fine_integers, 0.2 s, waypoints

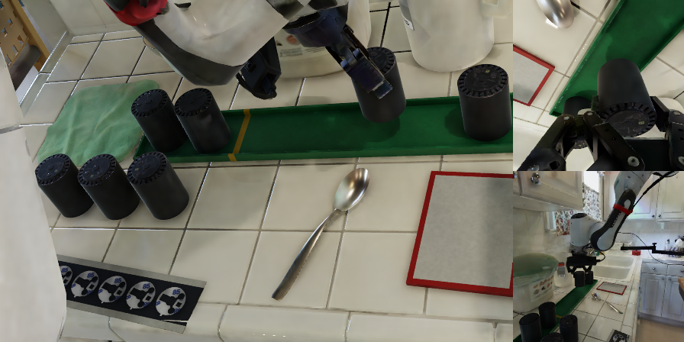R 672 18 108, 20 -29 -93, 85 53 2, 60. Camera 0 -202 708, 60 39 -70, 24 -92 -31
67170,1790,10821,13715,24464,-2246,6046

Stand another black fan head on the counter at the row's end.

63668,4892,11827,13883,24642,-2377,1980
